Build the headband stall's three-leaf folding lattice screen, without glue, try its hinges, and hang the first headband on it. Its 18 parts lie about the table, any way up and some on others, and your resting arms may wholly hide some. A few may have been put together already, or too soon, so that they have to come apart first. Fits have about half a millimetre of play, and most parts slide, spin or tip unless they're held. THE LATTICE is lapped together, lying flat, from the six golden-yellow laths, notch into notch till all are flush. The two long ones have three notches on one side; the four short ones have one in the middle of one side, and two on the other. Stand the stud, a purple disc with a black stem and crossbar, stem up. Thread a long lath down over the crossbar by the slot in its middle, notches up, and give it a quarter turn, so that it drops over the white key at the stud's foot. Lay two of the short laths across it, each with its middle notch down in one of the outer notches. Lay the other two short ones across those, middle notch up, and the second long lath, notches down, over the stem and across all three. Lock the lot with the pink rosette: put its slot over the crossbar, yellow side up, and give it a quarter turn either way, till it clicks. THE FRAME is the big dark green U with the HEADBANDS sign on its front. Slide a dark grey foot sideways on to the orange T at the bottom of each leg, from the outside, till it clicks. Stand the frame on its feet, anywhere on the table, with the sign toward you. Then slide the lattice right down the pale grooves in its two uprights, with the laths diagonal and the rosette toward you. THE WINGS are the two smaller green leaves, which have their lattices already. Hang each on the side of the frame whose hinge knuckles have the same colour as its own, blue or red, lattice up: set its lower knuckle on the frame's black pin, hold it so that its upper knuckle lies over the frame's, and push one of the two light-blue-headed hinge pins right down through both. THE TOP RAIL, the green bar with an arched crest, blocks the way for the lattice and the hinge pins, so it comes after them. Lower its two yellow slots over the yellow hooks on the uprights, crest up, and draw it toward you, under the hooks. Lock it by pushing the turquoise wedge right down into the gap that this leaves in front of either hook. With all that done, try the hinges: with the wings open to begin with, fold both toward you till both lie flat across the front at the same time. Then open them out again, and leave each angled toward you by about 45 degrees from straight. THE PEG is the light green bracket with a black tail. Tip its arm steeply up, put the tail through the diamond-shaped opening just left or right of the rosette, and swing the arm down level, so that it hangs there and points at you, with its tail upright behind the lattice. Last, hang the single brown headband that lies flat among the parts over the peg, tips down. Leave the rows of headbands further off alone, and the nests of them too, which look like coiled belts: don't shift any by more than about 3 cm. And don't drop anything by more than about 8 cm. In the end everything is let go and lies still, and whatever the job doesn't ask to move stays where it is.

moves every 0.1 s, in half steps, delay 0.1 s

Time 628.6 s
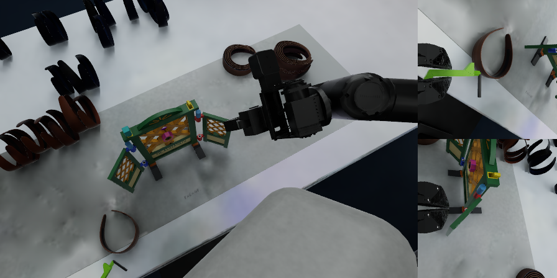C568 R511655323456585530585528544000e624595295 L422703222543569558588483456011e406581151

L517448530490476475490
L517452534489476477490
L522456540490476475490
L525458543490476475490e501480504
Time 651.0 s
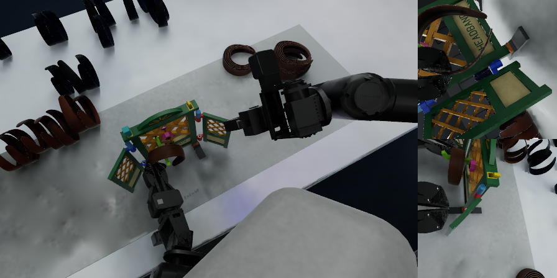C568 R511655323456585530585528544000e624595295 L454682306458521588417451472003e467654165

L498504499
hold
hold
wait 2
L498500499500500500514
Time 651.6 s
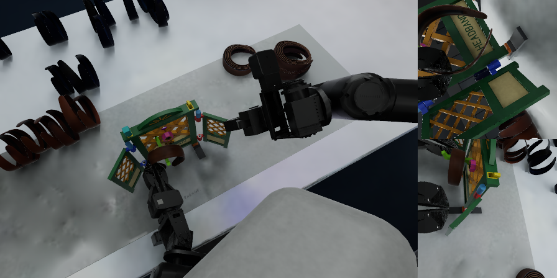C568 R511655323456585530585528544000e624595295 L454683306458520588418451472003e467654165

L498500499500500500514
L500500500500500500511
hold
hold
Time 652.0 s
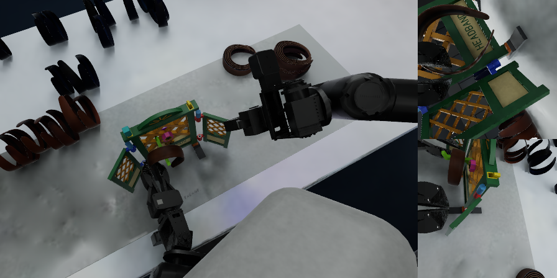C568 R511655323456585530585528544000e624595295 L453683306458520588418451472015e467654165

hold
hold
L510494478500506500500
L520490456500512500500
L515492446500522500500
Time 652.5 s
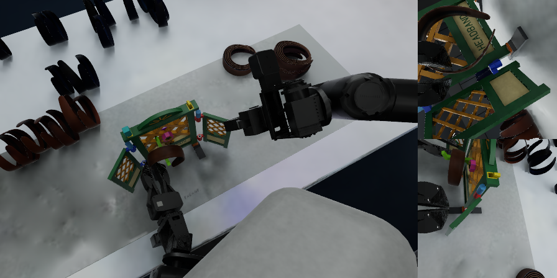C568 R511655323456585530585528544000e624595295 L455681304460520590417451474016e465653162

L507494447500528500500
L489494449499530502500e446452431
L484494451499532502500e452448438
L468496454499524502500
